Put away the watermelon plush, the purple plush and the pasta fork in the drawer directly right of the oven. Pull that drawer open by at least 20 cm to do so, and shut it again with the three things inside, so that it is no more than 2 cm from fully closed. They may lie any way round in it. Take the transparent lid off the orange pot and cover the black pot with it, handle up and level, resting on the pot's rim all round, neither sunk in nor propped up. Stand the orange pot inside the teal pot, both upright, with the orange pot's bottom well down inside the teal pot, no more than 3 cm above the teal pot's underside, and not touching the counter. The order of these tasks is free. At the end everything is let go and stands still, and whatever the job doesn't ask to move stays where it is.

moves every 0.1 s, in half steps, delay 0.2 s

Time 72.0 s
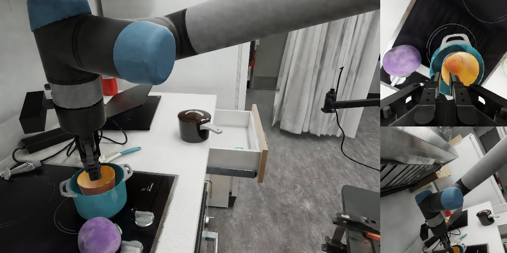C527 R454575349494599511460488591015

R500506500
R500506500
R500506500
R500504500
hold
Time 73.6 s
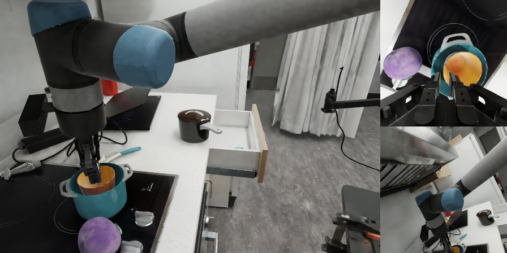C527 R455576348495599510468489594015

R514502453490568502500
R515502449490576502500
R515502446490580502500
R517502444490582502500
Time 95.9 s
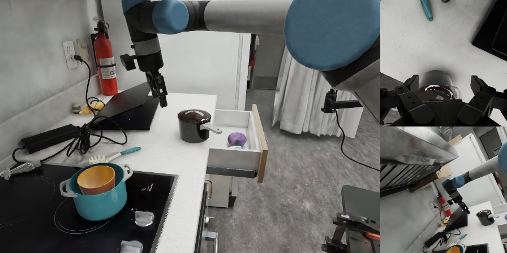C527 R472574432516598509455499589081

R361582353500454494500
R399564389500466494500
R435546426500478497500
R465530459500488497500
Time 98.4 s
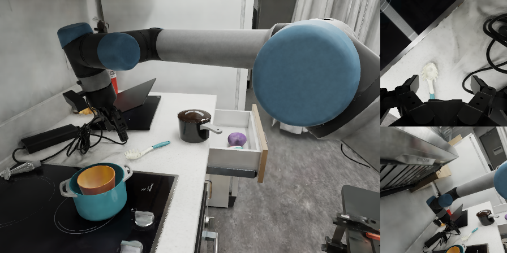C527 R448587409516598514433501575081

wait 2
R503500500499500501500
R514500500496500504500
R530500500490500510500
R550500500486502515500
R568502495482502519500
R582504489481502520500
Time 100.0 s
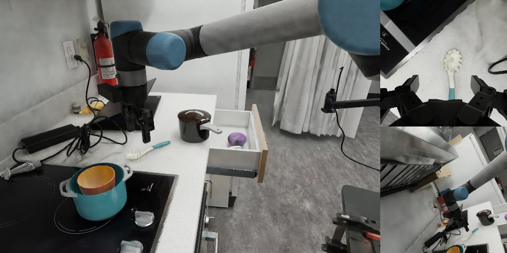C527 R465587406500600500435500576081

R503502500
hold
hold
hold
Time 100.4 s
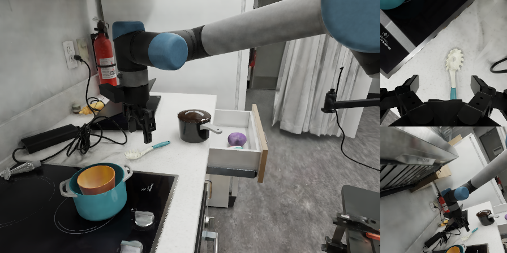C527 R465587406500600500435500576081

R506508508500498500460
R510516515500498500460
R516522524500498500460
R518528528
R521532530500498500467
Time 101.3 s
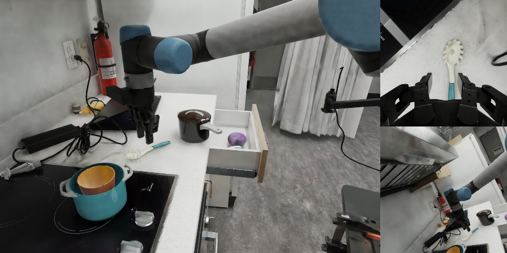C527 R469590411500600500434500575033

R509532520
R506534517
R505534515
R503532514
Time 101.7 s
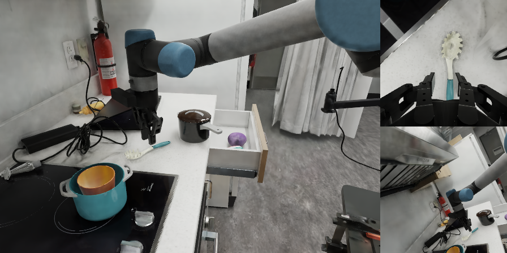C527 R470593413500600501433499574032

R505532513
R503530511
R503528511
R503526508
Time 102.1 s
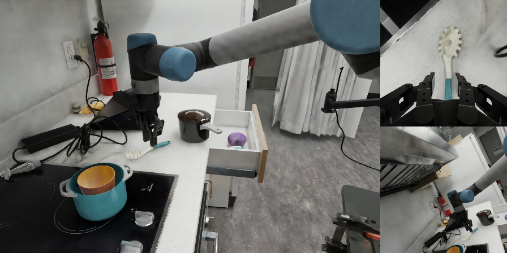C527 R471595415500600501433499574032

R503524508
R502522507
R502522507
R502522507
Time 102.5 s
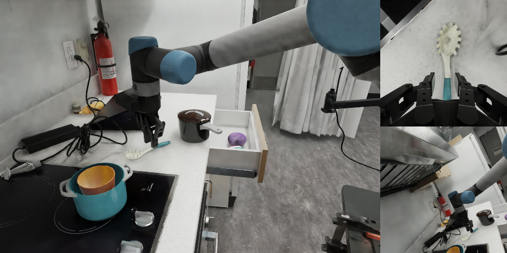C527 R471597416500600501433499574032

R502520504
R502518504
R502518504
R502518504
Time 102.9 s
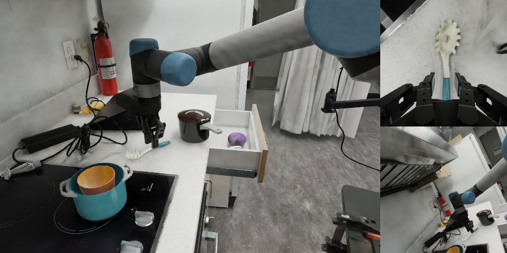C527 R471598417500600501433499574032

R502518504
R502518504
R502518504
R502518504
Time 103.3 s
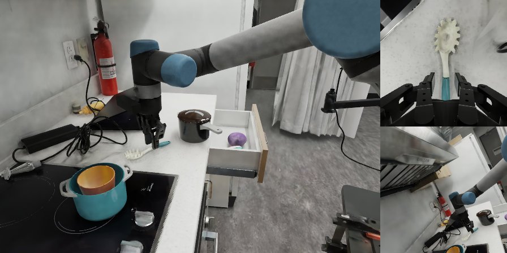C527 R471599417500600501433499574032

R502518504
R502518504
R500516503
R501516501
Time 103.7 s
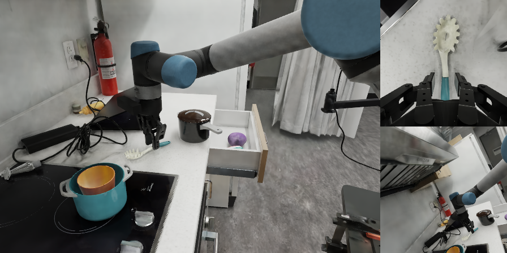C527 R472600418500600501433499574032

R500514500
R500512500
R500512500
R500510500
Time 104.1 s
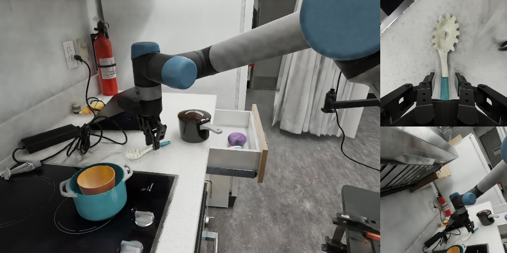C527 R472601418500600501433499574032

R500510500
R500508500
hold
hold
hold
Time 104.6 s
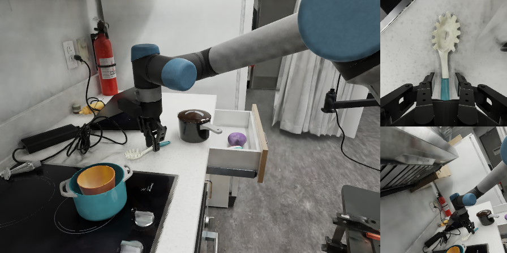C527 R472602418500600500433500574032

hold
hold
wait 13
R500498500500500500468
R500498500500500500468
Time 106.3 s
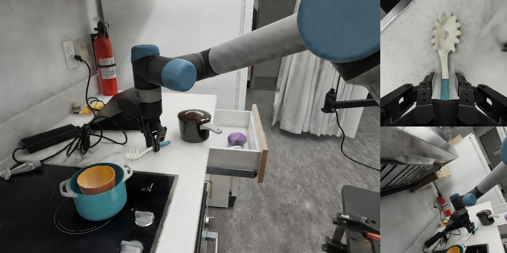C527 R472602418500600500433500574032

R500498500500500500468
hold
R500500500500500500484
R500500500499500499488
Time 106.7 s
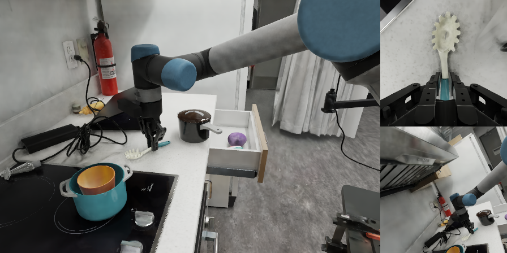C527 R472602418500600500433500574012

R500500500499500499488
R500500500500500500488
hold
R500504500
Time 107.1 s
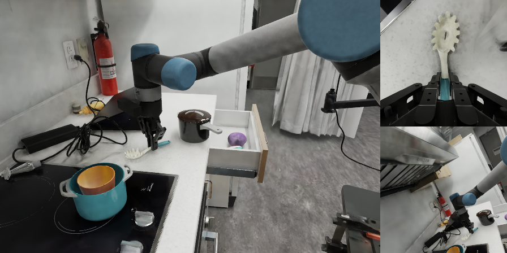C527 R472601418500600500433500574012

R500506500
R501504499
R500460489497500500490
R498414479
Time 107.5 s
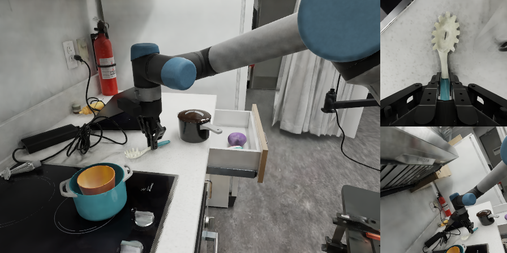C527 R471601419500600500433500574012

R499378510494498503490
R503354544490496505490
R505344579488496507490
R505378573490496507490
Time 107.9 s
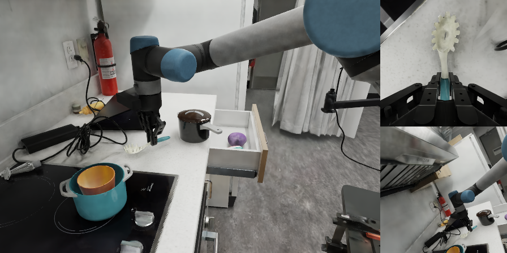C527 R472592418500600498433501574012

R508378587490496507490
R506416566493498504490
R506444547494498503490
R502468527
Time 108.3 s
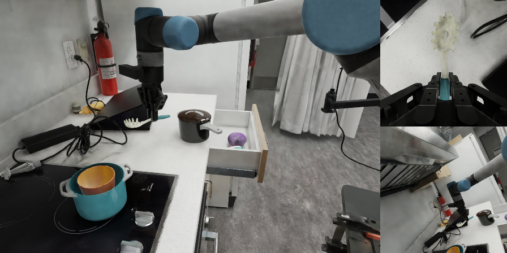C527 R472577428497600494432502573012

R500486514
R500494506
hold
hold
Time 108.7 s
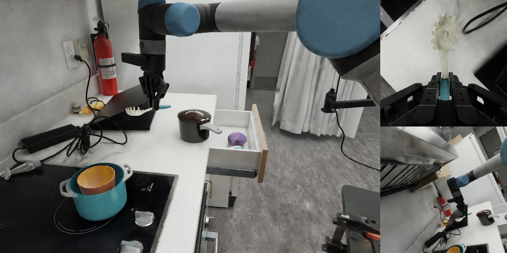C527 R473573431496600493432503573012

hold
hold
hold
R509504514
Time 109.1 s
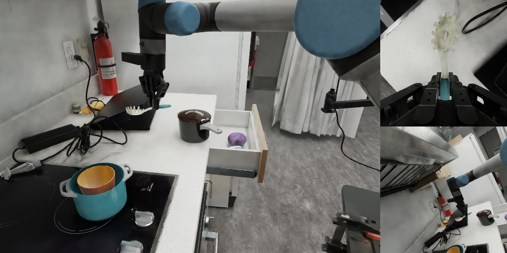C527 R473573432496600492431503573012

R536508555503498500490
R579516615504494501490
R632524681506490500490
R689532737508486500490
R664526700507488498490
R705532723507486498490
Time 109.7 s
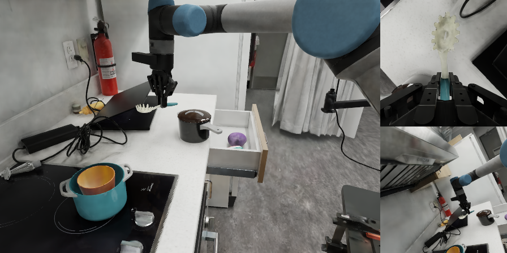C527 R483575446496600494429502571012

R657524663507488498490
R700528687507486498490
R656522641504490498490
R703526663506488497490
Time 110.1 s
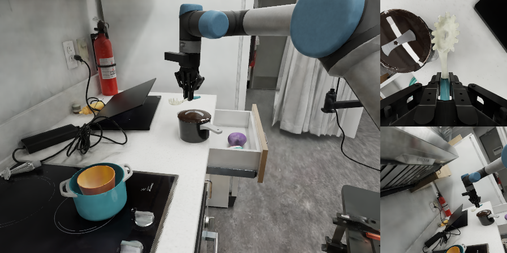C527 R505578471497600496426500567012

R658520624504490498490
R698524639506488497490
R718526641504488496490
R678520612504490496490
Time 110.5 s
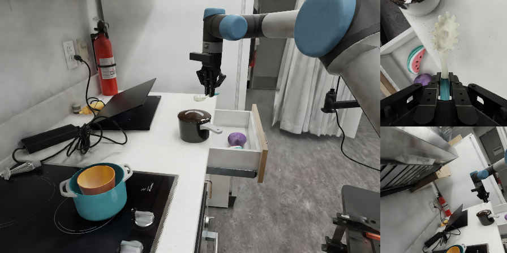C527 R526581488498600498422500563012

R673520602504492496490
R637516576503494497490
R596510552
R562506533
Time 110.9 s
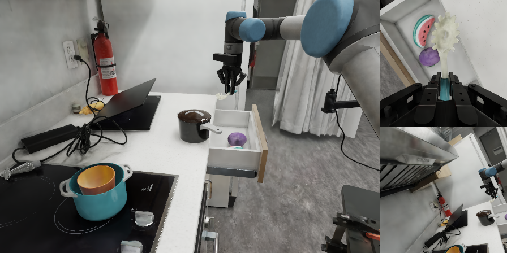C527 R548584502500600499420500560012

R533502517
R516502509
R509500505
R504500504
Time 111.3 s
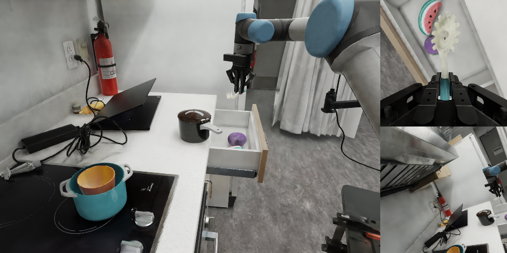C527 R555585505500600499419500559012

hold
hold
hold
hold
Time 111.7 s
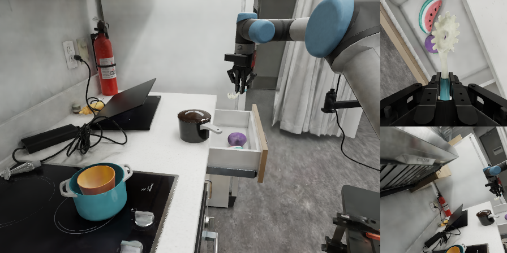C527 R556585506500600500419500559012

hold
R498532511
R494610541
R491716571
R494700565
R495770572
R496708551
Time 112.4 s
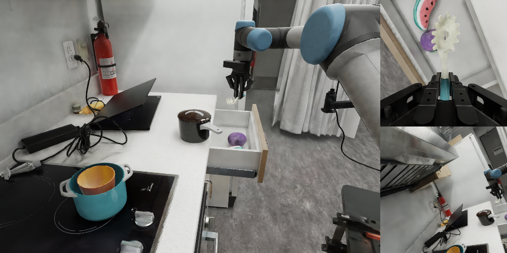C527 R555600512500600500419500559012

R500740547
R501712534
R502662524
R502608513
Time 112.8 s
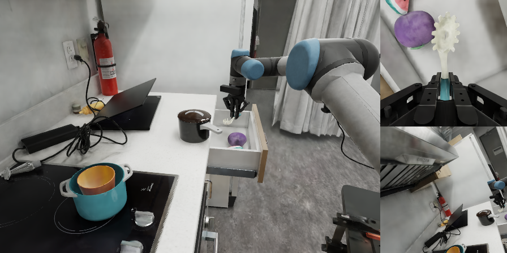C527 R555627518500600500419500559012

R502560507
R500530503
R501514501
R500506500
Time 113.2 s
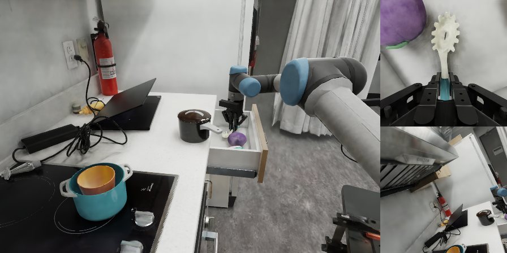C527 R555640520500600500419500559012

hold
hold
hold
hold
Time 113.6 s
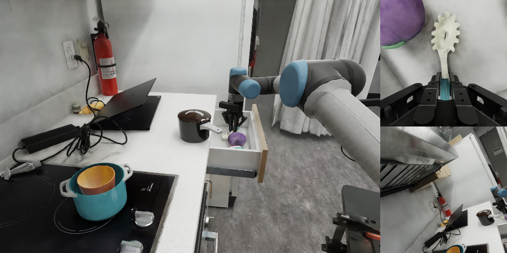C527 R555641520500600500419500559012

R500498500500500500516
R500498500500500500516
R500498500500500500516
R500498500500500500516
R500498500500500500507
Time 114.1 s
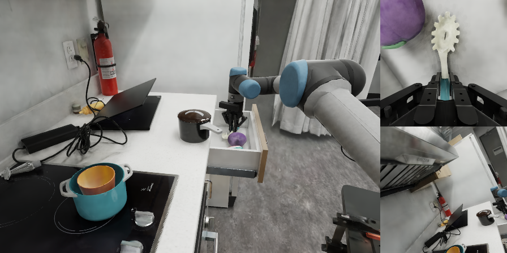C527 R555641520500600500419500559021

hold
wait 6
R500452500
R500408500
R500364500
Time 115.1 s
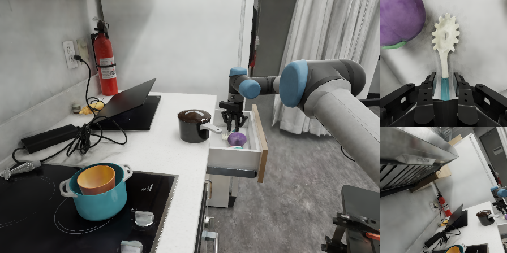C527 R555641520500600500419500559028

R500334500
R503324491501502501500
R508320483503502506500
R516342460506512517500
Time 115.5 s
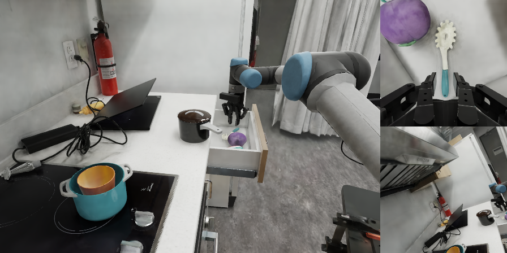C527 R555625520500600499419501559028

R523366437509522528500
R530390416514530538500
R536406400516534545500
R539414391517538549500
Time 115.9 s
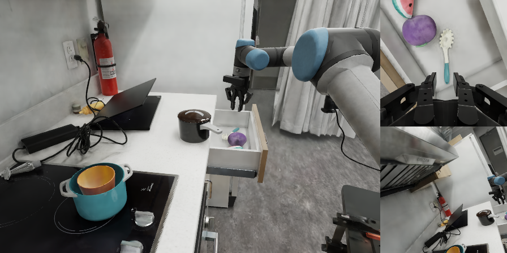C527 R557607515493600502423493563028

R542418385517538549500
R544420383516538550500
R543422381516538550500
R543422381516538550500
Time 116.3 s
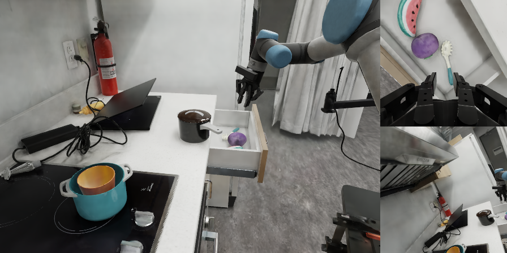C527 R562596502474596512437474573028

R543422381517540552500
R543422381517540552500
R544422383517540552500
R544422383517540549500
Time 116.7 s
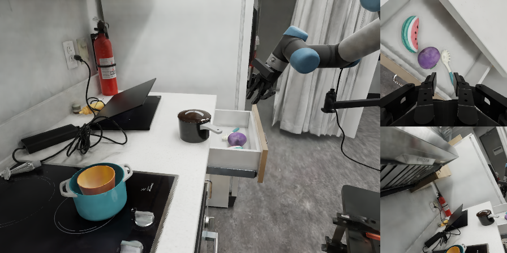C527 R567587489458587524457457579028

R544422383517538549500
R544422383517538549500
R544422383516538550500
R544422383517538552500
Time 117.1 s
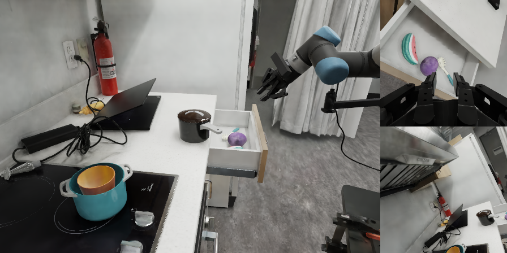C527 R573577475446575538480445581028

R544422383517538552500
R544422383517538552500
R546422381516538550500
R534440408513530539500
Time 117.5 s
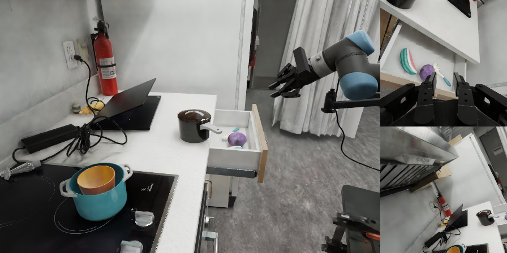C527 R579568462439559552506437578028

R522460436508520527500
R511478461505512515500
R505490480502506507500
R501496490
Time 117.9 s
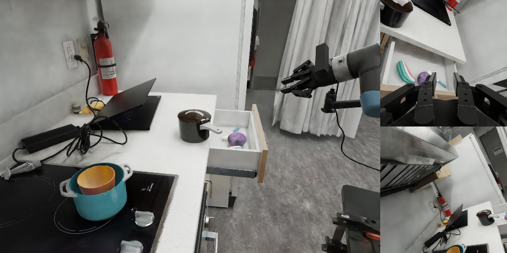C527 R583561452437547562524436573028

R500498494
hold
hold
hold
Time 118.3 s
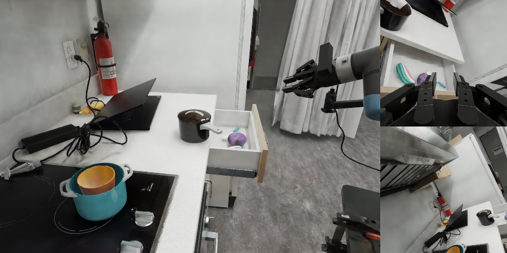C527 R583560450438546563526436572028

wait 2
R500518503497498500500
R500560508492496500500
R499622516480492501500
R499692516469486501500
R496752507459482503500
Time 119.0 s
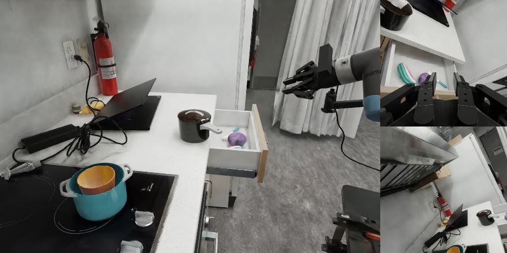C527 R583564450437547562526438574028

R496714502465484503500
R491740486461482504500
R486752468459482506500
R488702469468486505500
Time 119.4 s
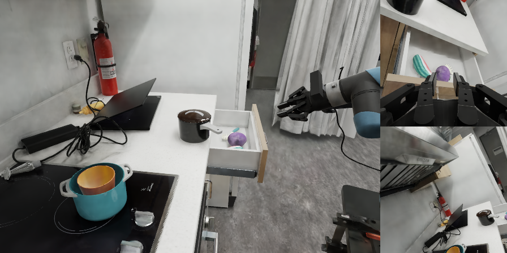C527 R582591451433555550521450584028

R484708455466486507500
R484688450469486507500
R484658452475488506500
R489614465482492505500
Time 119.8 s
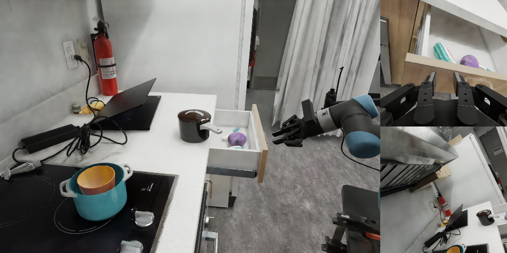C527 R581616447429560537516463592028

R494570478489494503500
R497538489493498502500
R500520494
R500510497
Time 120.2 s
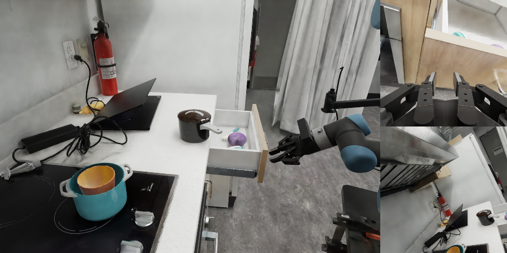C527 R579629443427561530514470595028

R500506500
R500504500
hold
hold
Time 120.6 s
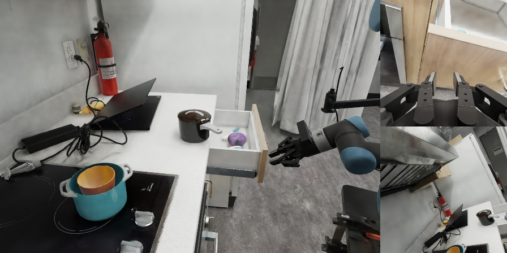C527 R579630443426561529514471595028

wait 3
R489500503503496500500
R476500505504494501500
R465500505504492501500
R455500507506490503500
R452500507506490503500
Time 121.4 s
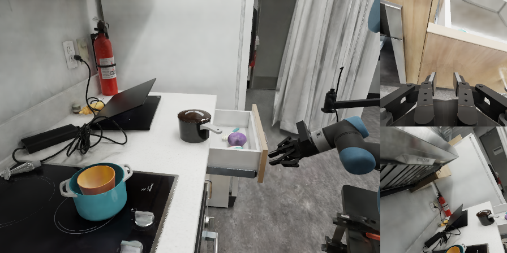C527 R578631443426561529513471595028

R449500507506490503500
R446500507504490504500
R453500506503490503500
R453500506503490503500
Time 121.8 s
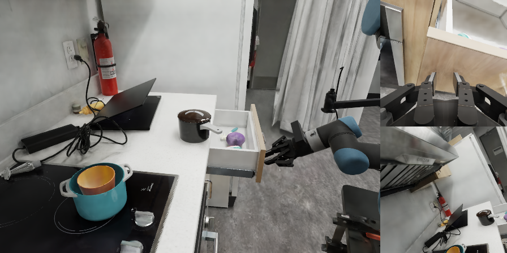C527 R573631444425560527509469595028

R453500506503490503500
R451500506504490504500
R448500506504490504500
R446500507506490503500
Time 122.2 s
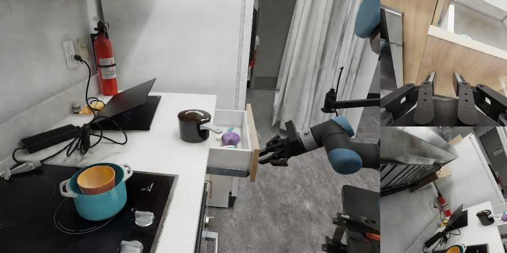C527 R568631445423559525506468594028

R445500506506490503500
R445500506506488503500
R452500504503490503500
R453500506503490503500
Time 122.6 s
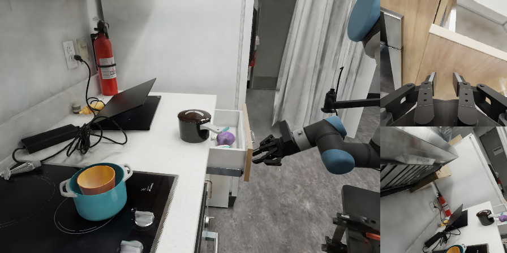C527 R562631446421557523503466594028

R453500506503490503500
R451500506503490503500
R448500506504490504500
R445500506504490504500
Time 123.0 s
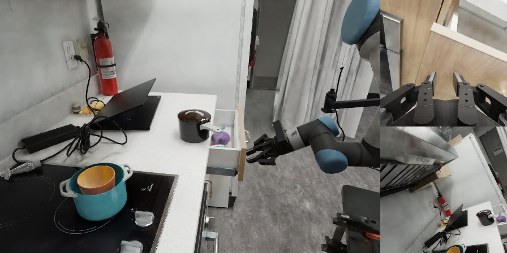C527 R557631447420556521500464593028

R445500506506488503500
R445500506506488503500
R453500506504490501500
R453500506503490503500
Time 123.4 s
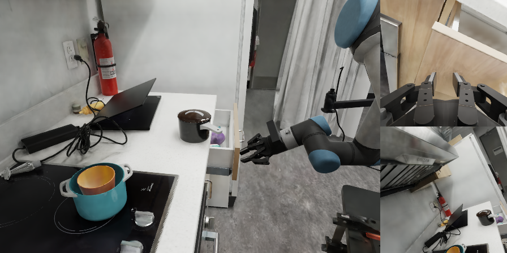C527 R551631448419555519496463593028

R452500504503490503500
R451500506504490504500
R448500506504490504500
R446500505504490504500
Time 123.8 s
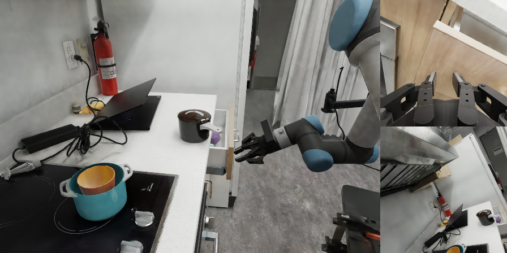C527 R546631449418554517493461592028

R446500505506488503500
R445500506506488503500
R452500504504490501500
R452500504503490503500
